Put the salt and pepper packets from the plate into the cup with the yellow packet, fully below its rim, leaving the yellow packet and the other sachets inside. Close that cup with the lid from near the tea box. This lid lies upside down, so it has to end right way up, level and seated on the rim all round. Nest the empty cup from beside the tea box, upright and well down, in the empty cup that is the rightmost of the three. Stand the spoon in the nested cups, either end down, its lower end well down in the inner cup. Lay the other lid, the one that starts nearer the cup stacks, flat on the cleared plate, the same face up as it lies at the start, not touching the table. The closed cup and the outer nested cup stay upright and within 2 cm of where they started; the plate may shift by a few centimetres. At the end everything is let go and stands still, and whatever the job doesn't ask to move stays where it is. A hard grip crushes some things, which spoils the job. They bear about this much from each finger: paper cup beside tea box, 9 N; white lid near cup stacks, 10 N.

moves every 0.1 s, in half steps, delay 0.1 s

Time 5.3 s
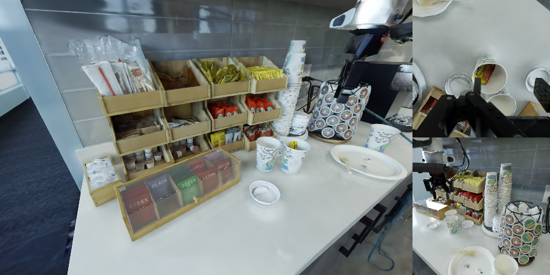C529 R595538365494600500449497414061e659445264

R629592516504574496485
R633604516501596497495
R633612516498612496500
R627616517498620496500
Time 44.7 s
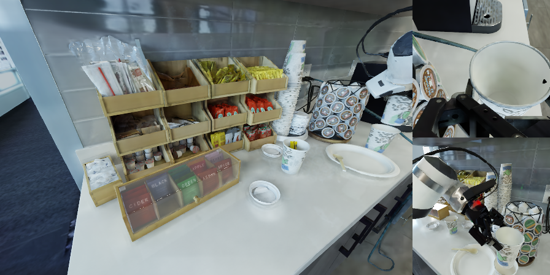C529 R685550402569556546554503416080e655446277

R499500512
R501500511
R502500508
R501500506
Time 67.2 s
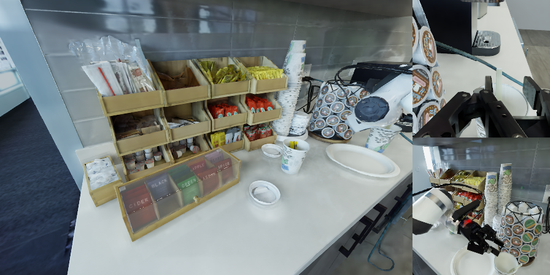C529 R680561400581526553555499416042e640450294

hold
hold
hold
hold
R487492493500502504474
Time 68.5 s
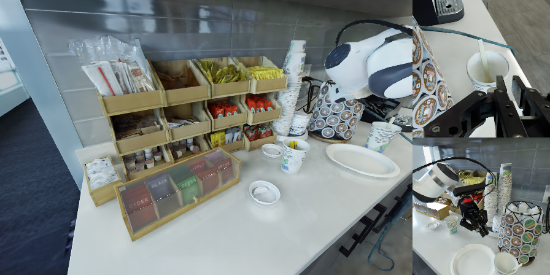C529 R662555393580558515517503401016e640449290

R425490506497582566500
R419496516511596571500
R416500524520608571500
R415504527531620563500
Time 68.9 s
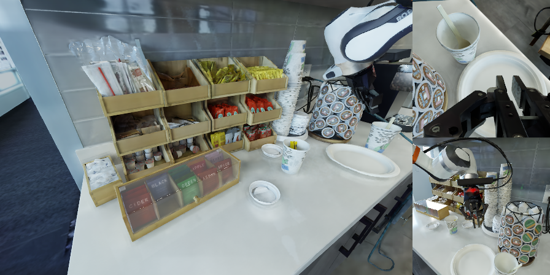C529 R648555390552584486471501404016e639450293

R413508528538628555500
R408514526541636538500
R402520527538640523500
R402526520520644508500
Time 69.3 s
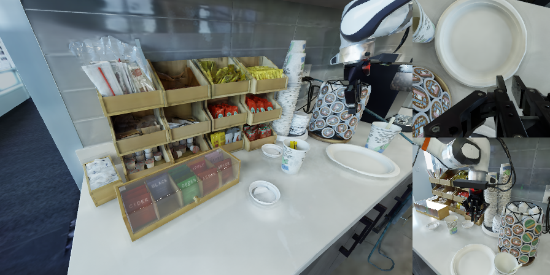C529 R633557394514597480418500443016e639451296

R404532514503648501500
R414538516484648499500
R423540525471646501500
R433542531462644510500
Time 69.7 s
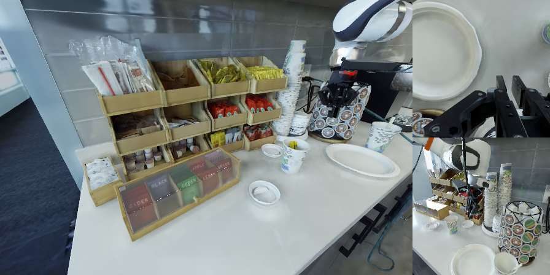C529 R618560394496598479400497505016e637452297

R442540536457644517500
R449542537459642529500
R452542533461640538500
R449548532469634545500
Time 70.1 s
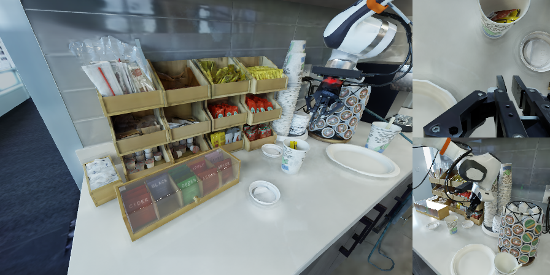C529 R604567397467590473431496572016e633457306

R448558526477630547500
R445574516485602537500
R445586505490576525500
R452592502493546513500
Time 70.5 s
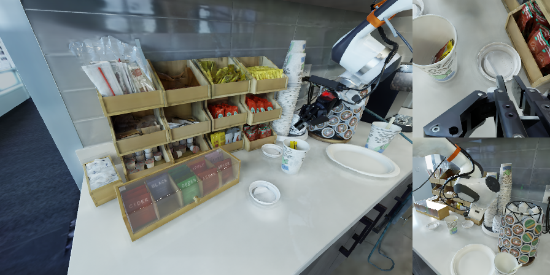C529 R592575404433574495489497599016e632459308

R460594504496524502500
R479580508501512497500
R495564512502506495500
R508536516504504496500
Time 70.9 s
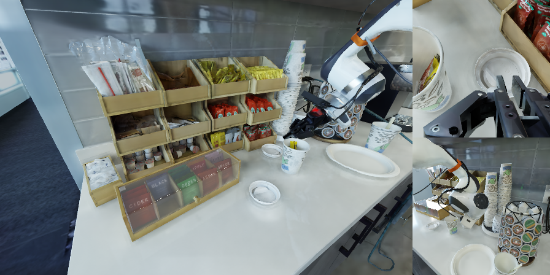C529 R582589402428569504507502600016e628463312

R513516518504502496500
R518506518505502497500
R519502515505502497500
R520502513
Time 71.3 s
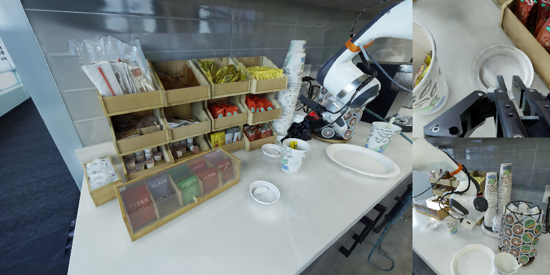C529 R581592403428570504508502600016e626465313

R519504511
R518504509
R512502505
R507502501
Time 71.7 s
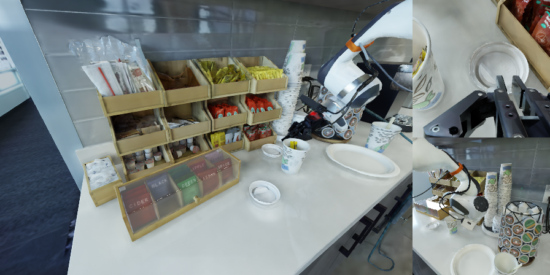C529 R582592404429570506508500600016e626465314

hold
hold
R496502497
hold
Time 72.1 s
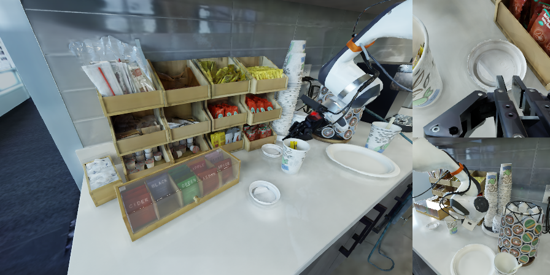C529 R583593405429570506509500600016e627465314

hold
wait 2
R493506499
R485514501
R476522501
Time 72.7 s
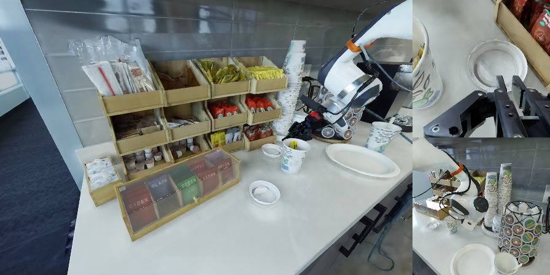C529 R583593404429570506509500600016e626465314

R470530502
R467532505
R469532509
R472528512
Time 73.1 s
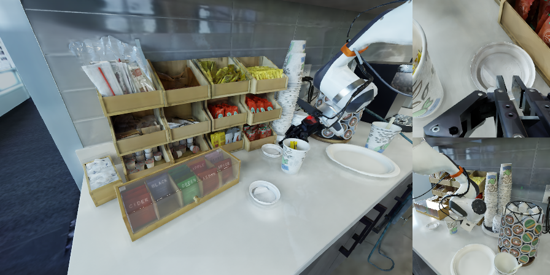C529 R579596403429570506509500600016e625466315

R475524513
R477520512
R479518511
R488514508
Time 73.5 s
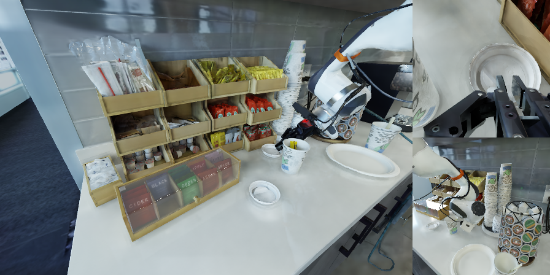C529 R576600404429570506509501600016e623469317

R497510508
R507506505
R516502505
R524500504
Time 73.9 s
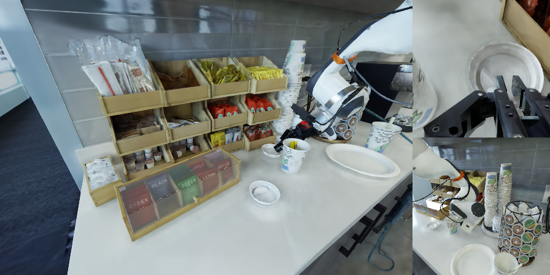C529 R575602404429570506509501600016e623470318

R530500501499502498500
R533500495
R536498487499504498500
R538498481500504500500
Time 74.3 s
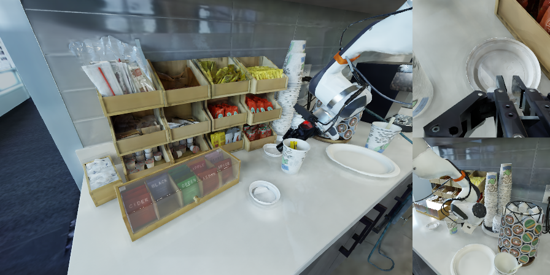C529 R579602405430571508511500599016e623470318

R538494477500506500500
R538490477500510500500
R542490472500514500500
R543490470500516500500
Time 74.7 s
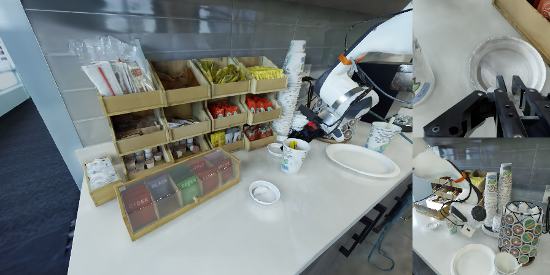C529 R583603405430571510514500599016e624469318

R543490465500516500500
R543490465500516500500
R545490464499518498500
R541488466499516498500
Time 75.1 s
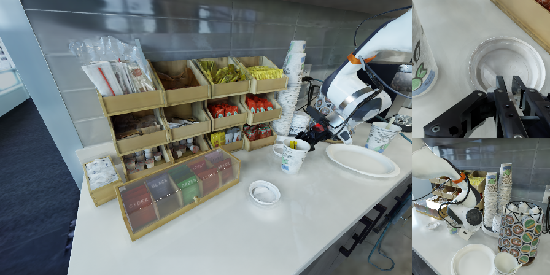C529 R588603403431570516522500598016e626467316

R539486467499516498500
R527474473500510500500
R516462479
R508458485501502502540
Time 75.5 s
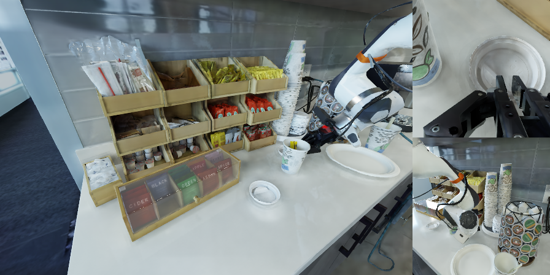C529 R593603400433571521530500595016e628464314

R505456488502502504540
R511464486501500506540
R517472485503500510540
R521478483502500513540
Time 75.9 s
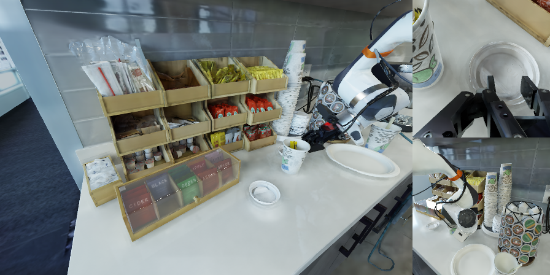C529 R594599400432570523531500595042e630462312

R521480483504500516540
R519480484504498518533
R518480487504498518524
R514486488504498516515
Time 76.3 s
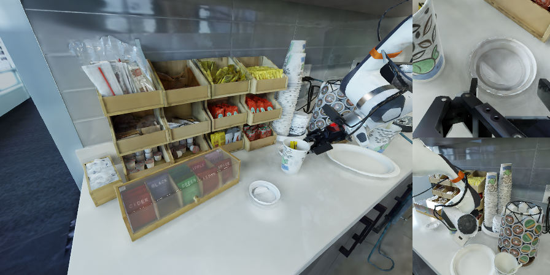C529 R598599399429566524532500595078e632462312

R513492489504498513506
R506502490504498512500
R500510491502498508500
R496518493501498506500
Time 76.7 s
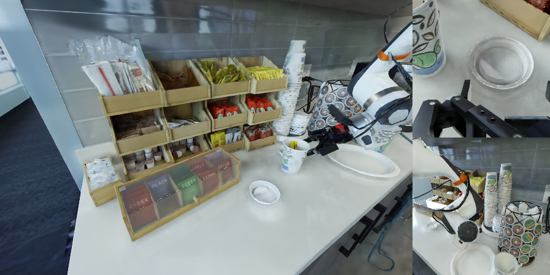C529 R600599398426562525532500595088e633462313

R493524495
R492526497
R491528500
R490518503
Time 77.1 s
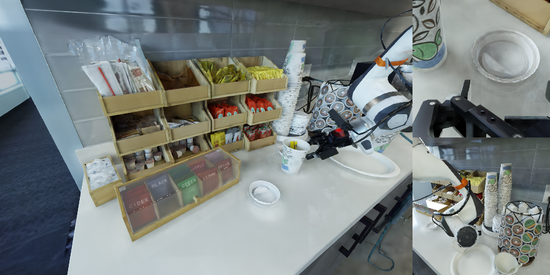C529 R600602397425561525532500595088e633464315

R492508506
R493500508
R493494508
R495494507
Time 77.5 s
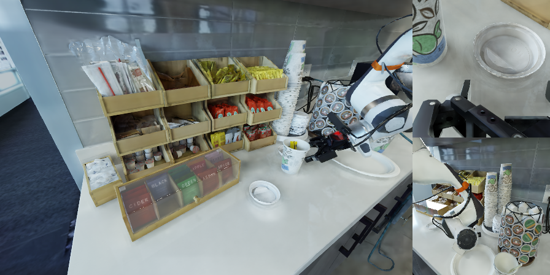C529 R599605397425562525532500595088e632466317

R495494507
R496496506
R499498503
hold
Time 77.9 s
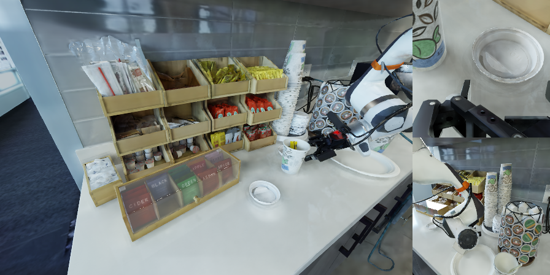C529 R599604398424560525531500595088e632466317

hold
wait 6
R495500503
R490502507
R486502512
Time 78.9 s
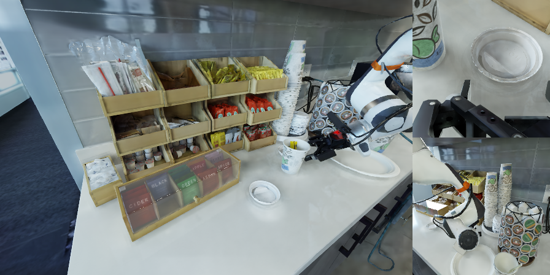C529 R599604398424560525531500595088e632466317

R482504513
R479504513
R477506512
R476506510
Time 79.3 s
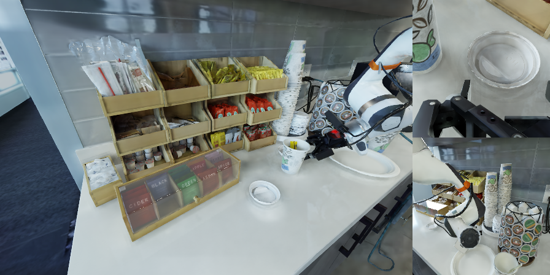C529 R597604399424560525530499595088e631467318

R477504507
R479504506
R479504506496504500500
R479504508496504500500
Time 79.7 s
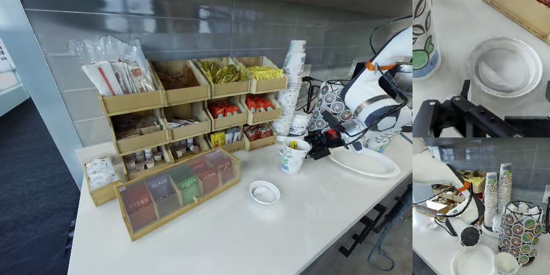C529 R595604400423559524529499596088e630467318

R479506508495504498500
R479504508495506498500
R479504508495506498500
R481502507496506497500
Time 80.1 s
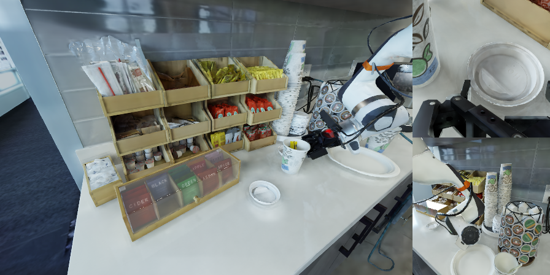C529 R592603401423558524529499596088e629468318

R484500508496504496500
R484500508496504496500
R484500508496506496500
R487502506496506496500
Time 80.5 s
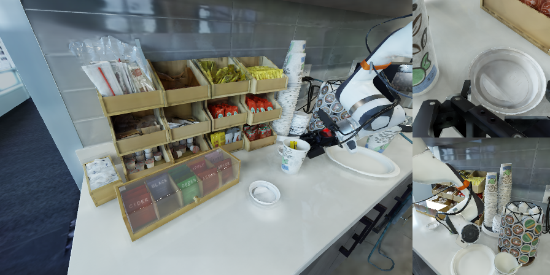C529 R590603402422558524529499596088e629468318

R491502504496506496500
R495502503494506496500
R496502502495506498500
R496504502496504497500
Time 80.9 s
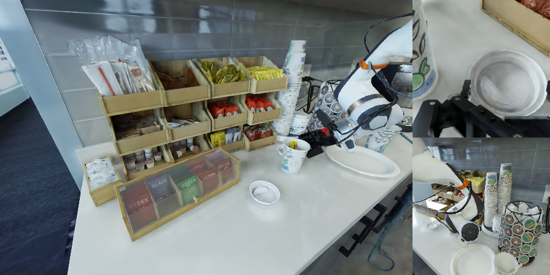C529 R589603402423559524529499596088e628468318

R496504502496504497500
R498502501496504497500
hold
hold
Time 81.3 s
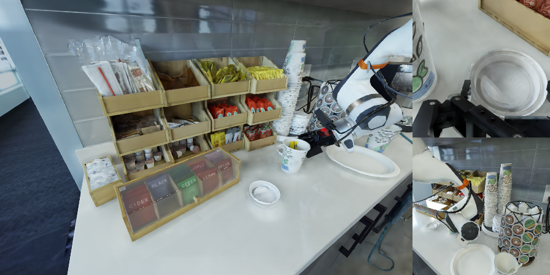C529 R589603403423559524530500595088e628468318

hold
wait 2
R496498500
R491498500
R486498503
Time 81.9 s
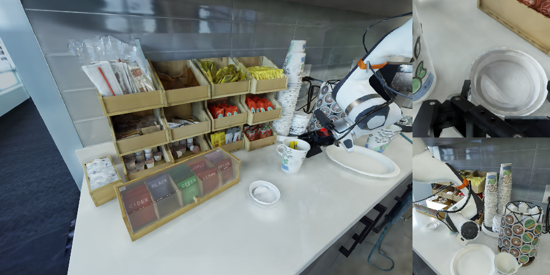C529 R589603403424560525531500595088e628468318

R484500504
R482500504
R483500506
R487500506
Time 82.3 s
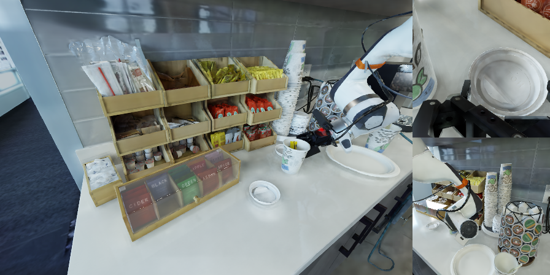C529 R587603403424560525531500595088e628468318

R492502506
R496502506
R499504507
R500500500
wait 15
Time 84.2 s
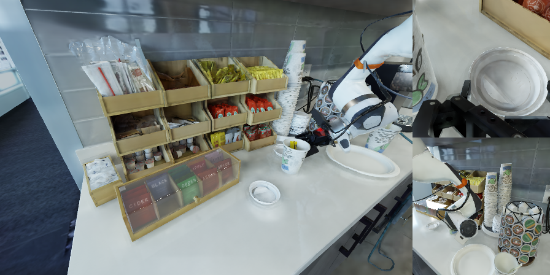C529 R586603403424560525531500595088e627468318

hold
R500522500
R500524500
R500524500
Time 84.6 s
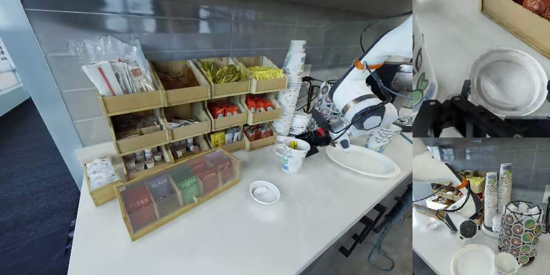C529 R586603403424560525531501595088e627468318

R502522499
R502522499
R502520499
R502518499
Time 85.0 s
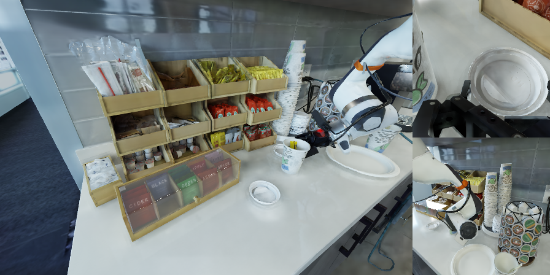C529 R585604403423559525532500595089e627468318

R502516499
R500500500500500500500
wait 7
R500492500
R500486500
R502474499
R504462498
R527440491500504500500
R551420481500510500500
R587418468499520498500
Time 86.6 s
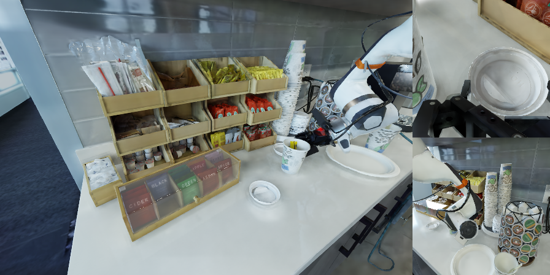C529 R585602403423558526531500595089e627468318

R607420455497528499500
R620430445496534500500
R622440439496540502500
R622450439496544502500
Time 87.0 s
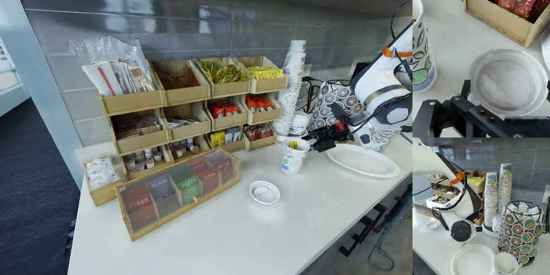C529 R599595401427560534541499591089e633460311

R619458438498544501500
R618466441501538502500
R618472441503534501500
R620480445503526501500
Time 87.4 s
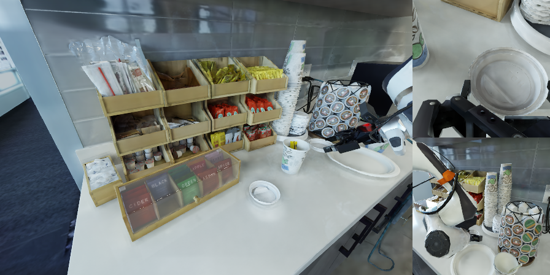C529 R620592394437561548562500579089e641454302

R619486447503520501500
R614498450504512503500
R607506451504504503500
R587522459
